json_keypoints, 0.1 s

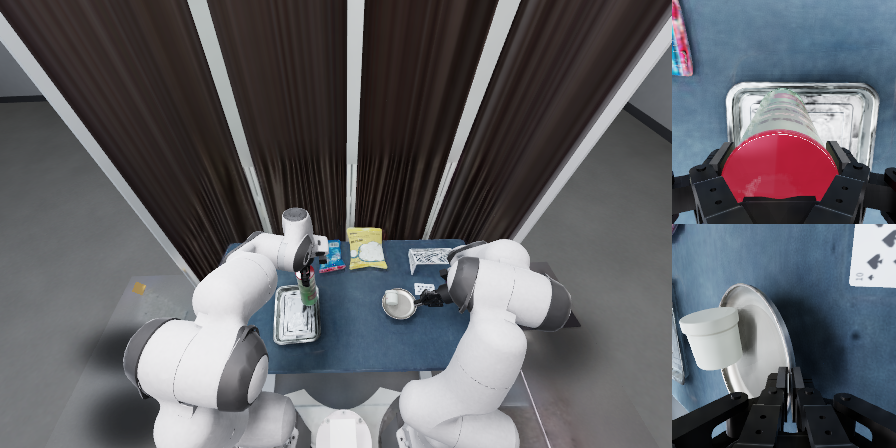R 429 -293 57, 2 74 -67, -5 -67 -74, 3. L 453 143 230, -1 0 -100, -99 -12 1, 64. Camera -105 2 1150, 66 3 -75, 1 -100 -3
{"right": {"points": [425.9, -382.4, 137.0, 429.1, -285.7, 65.2, 428.0, -300.9, 48.2]}, "left": {"points": [453.9, 142.1, 349.5, 411.5, 137.7, 229.8, 494.7, 147.6, 229.3]}}

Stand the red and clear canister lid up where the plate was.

{"right": {"points": [427.0, -380.4, 120.3, 430.1, -287.5, 43.9, 429.1, -301.4, 29.5]}, "left": {"points": [453.7, 142.1, 349.4, 431.3, 140.1, 229.5, 474.6, 145.3, 229.2]}}
